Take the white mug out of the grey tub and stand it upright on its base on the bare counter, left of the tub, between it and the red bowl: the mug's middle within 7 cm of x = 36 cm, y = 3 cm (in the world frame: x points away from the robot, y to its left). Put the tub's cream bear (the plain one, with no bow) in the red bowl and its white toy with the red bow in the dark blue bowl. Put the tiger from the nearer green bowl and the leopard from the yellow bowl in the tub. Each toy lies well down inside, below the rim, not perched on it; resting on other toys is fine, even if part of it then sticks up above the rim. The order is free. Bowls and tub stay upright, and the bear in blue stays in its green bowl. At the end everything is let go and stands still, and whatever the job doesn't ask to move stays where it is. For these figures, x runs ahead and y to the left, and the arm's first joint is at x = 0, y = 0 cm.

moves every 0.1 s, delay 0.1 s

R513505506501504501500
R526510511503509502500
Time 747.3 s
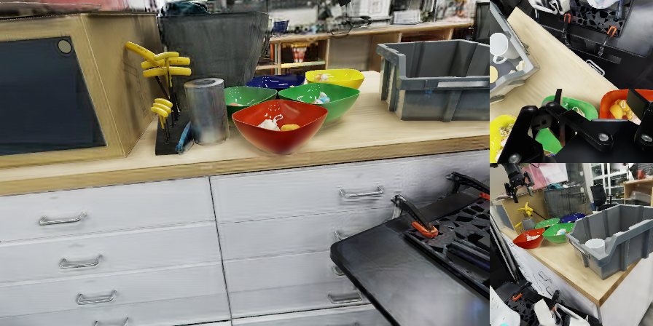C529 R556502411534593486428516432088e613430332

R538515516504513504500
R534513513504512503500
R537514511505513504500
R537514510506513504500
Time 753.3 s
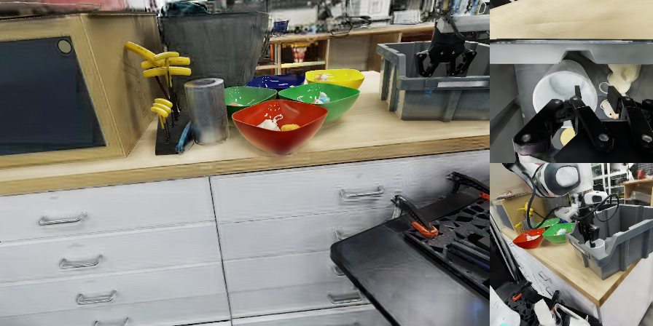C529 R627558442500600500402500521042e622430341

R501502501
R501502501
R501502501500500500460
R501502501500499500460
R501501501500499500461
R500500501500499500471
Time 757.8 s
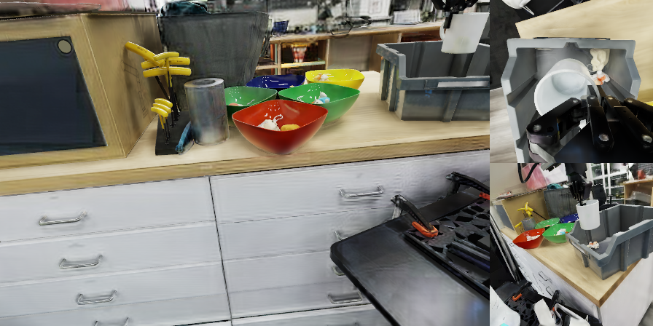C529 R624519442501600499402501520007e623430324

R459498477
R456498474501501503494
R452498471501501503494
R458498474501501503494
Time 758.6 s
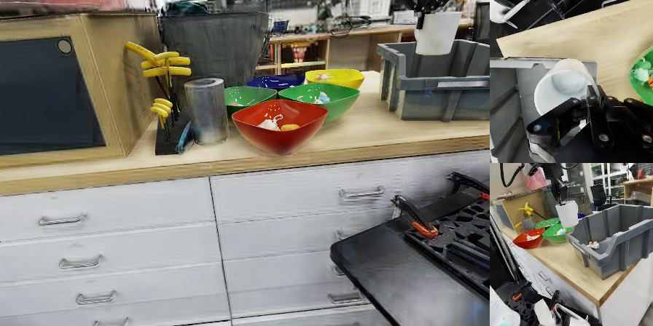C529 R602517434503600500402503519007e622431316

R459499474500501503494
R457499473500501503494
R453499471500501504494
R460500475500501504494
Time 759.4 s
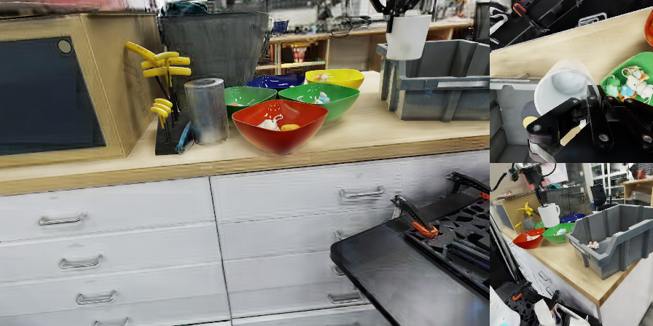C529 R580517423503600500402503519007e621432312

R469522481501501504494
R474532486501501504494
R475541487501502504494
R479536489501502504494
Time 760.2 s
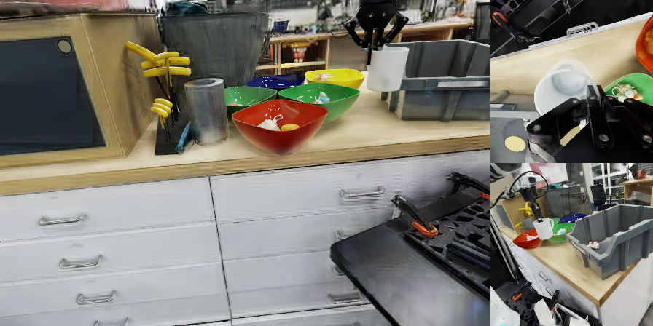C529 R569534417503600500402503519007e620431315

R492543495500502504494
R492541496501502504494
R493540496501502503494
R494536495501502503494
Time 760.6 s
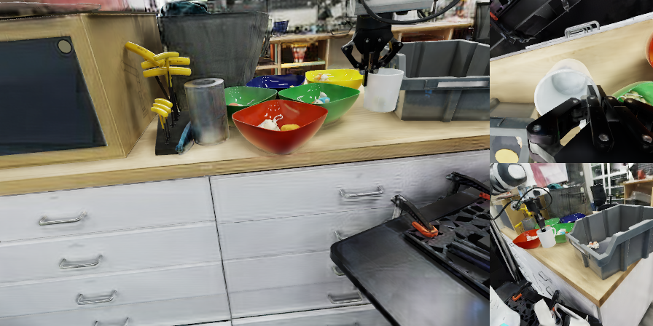C529 R568546417502600500402503519007e618431320

R494528495501502503494
R495523497501502503494
R496519497501502503494
R496516497501502502494
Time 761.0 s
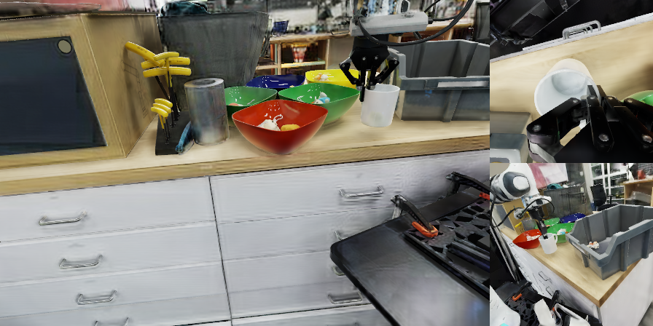C529 R567554417502600499402502519007e616430325

R497515497501502502494
R497512497501502502494
R498511497502502502494
R499511497502502502494
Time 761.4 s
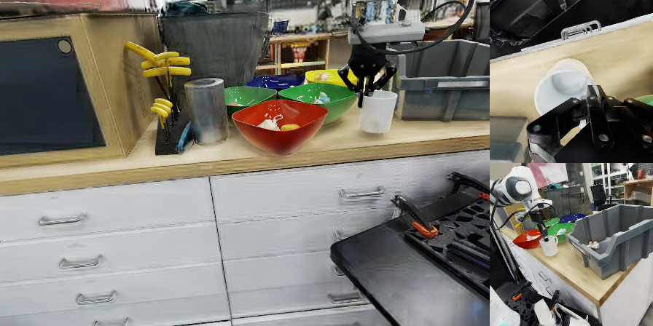C529 R567558417502600499402502519007e615430328

R499511496502502502494
R499509496
R499507497
R499505497
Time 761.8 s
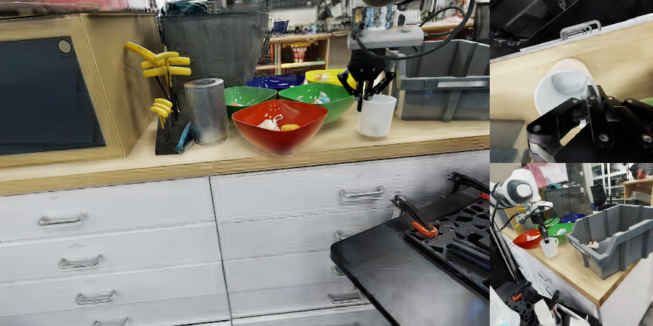C529 R567560417501600499402501519007e614430330

R500503497
R500503497502502501540
R500502497502502501540
R500502497501501501540
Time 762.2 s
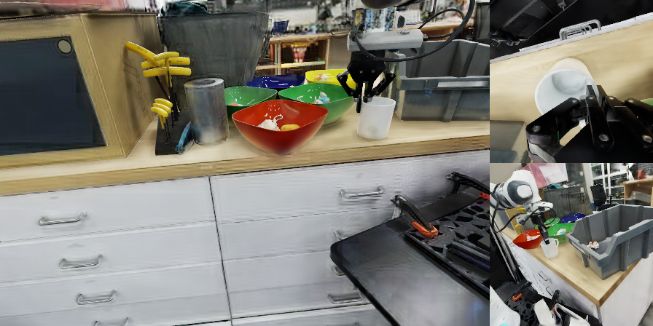C529 R567561417501600499402501519013e614430330

R501502495501501501537
R501501495500500501528
R500500496500500501519
R500499497500500501510
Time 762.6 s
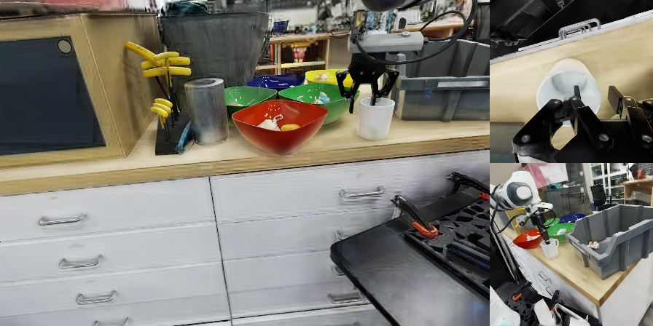C529 R567562417500600500402500520048e614430330

R499499499
hold
hold
hold
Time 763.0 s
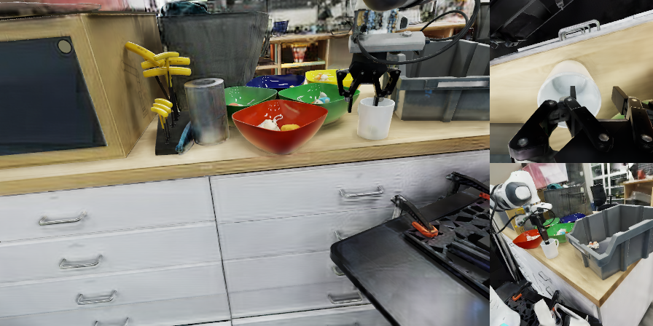C529 R567561416500600501402500520054e615430329

hold
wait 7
R499477500
R499453500
R510437504499500503500
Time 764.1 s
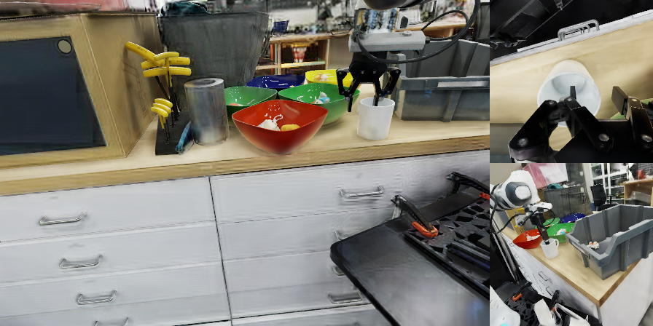C529 R567560416499600501402499521054e615430328

R521428508499500506500
R535444511499500508500
R544463513499500508500
R548480513498500507500
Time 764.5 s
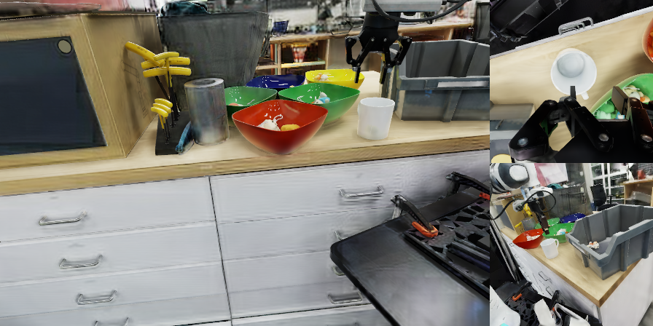C529 R571543420493600501402493521054e621431318

R538491509498500504500
R538495510497500504500
R539494511498500504500
R545493513498500505500
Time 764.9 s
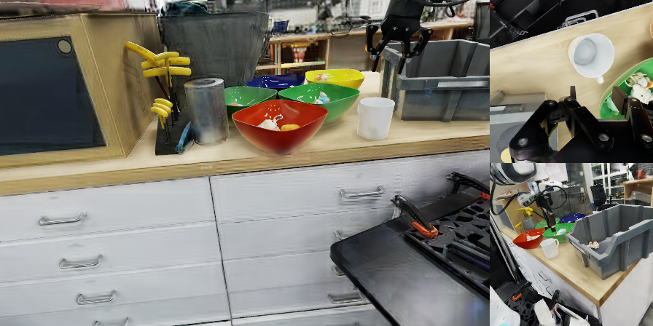C529 R583540424486599501403486521054e624432316

R538493511498500504500
R539491513497500504500
R539490514497500505500
R544490517497500505500
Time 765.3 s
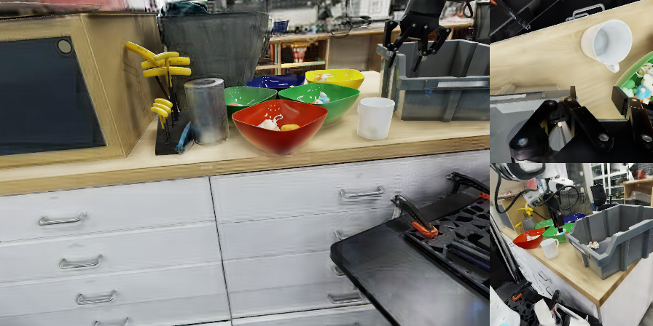C529 R593539428480598501404480521054e626432316

R537492515497500504500
R539493516497500504500
R540494518497500505500
R545493520497500505500
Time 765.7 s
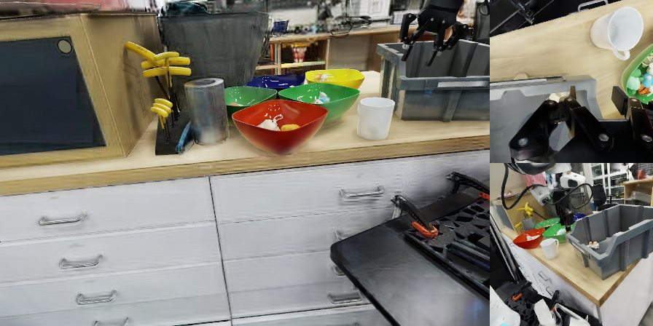C529 R604537432474597502406475522054e627431318

R539494516496500504500
R540497517496500505500
R540499519496500507500
R542501520496500509500
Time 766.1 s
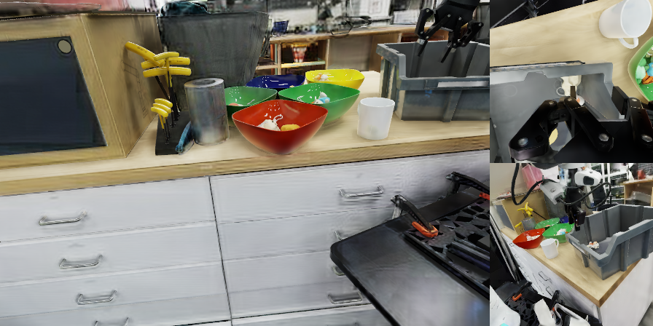C529 R614536437468595501408469522054e628431323

R536502517496500507500
R524510513496499504500
R513515510497499502500
R505518507497499502500
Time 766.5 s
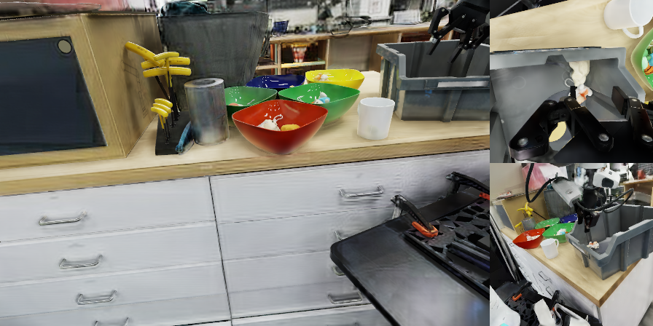C529 R623538441461592501411462523054e628430331

R504518506497499501500
R506516507
R507513508499500500500
R507511509
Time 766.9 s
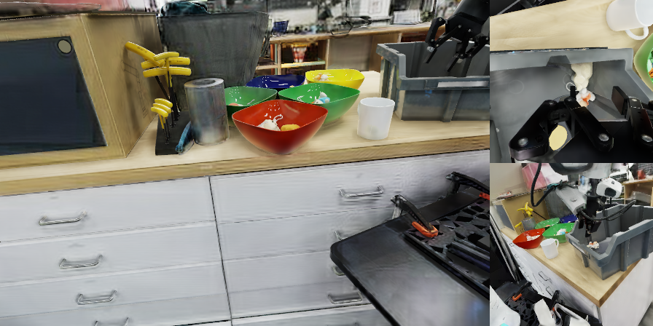C529 R622543441458591498411460523054e627430336

R507510508
R506509508500500500500
R506509508
R506506507
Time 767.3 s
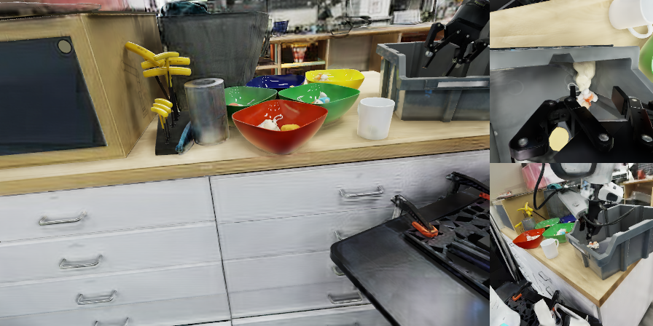C529 R622546441457590498412459523054e626431338

R506504506
R506502506
R505500506
R505500506
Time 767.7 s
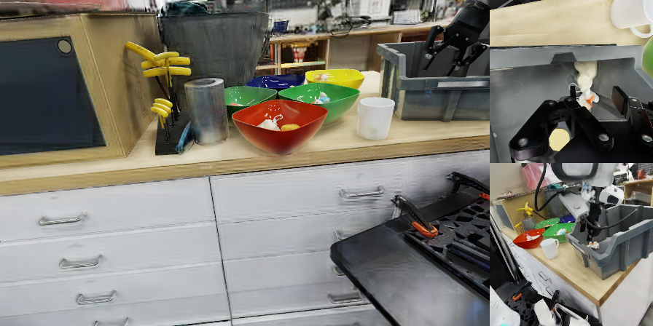C529 R623547442457590498412459523054e626431340

R505500506
R505501505
R504501504
R503501502
hold
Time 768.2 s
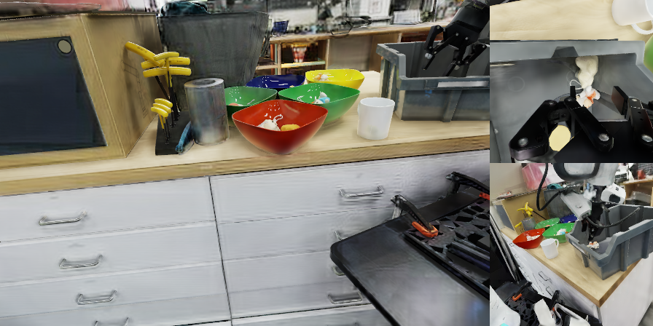C529 R624547443458591499412459523054e626431341

hold
R500499498
R500499498
R500499498
R500499498
R500499498
R500499498
R499499498
R499499498
R498499498
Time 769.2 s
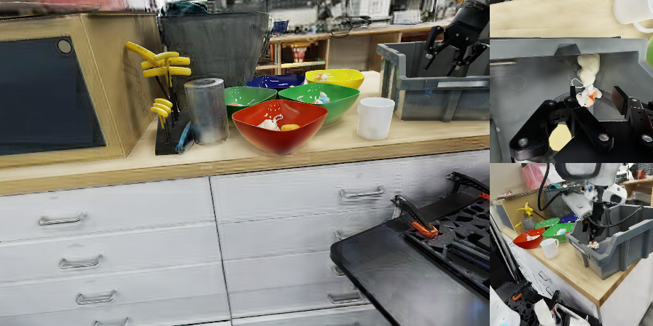C529 R624548444458591498411460523054e626431342

R492512498
R485526497
R480538497
R478548499
R477552501
R480547502
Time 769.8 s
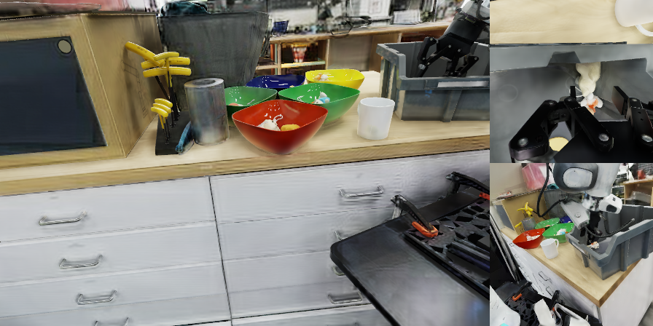C529 R619556442457590498412458523054e624431346

R483539502
R487532502
R491524502
R494518502
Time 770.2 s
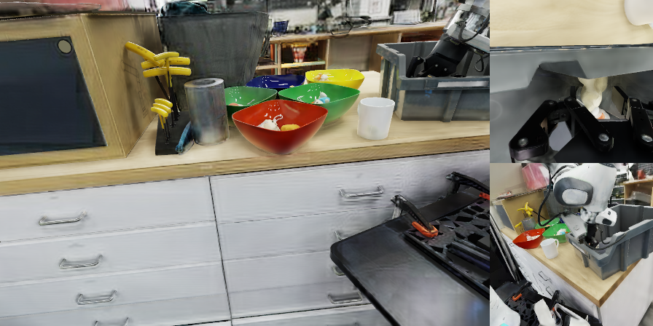C529 R614566442457590497412458523054e622433353

R496512502
R497509502
R497506502
R497506502
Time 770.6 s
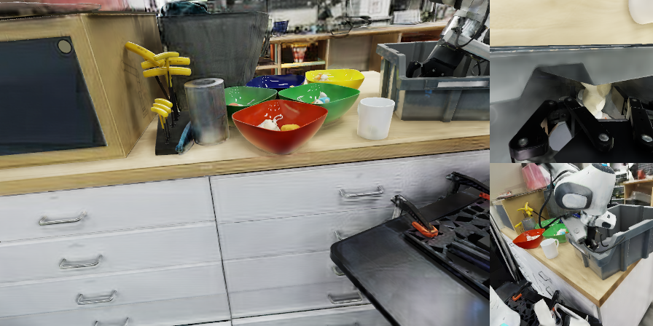C529 R614568442457590497412459523054e621433355

R497506502
R497506501
R498506500500501499460
R499504499500501499460
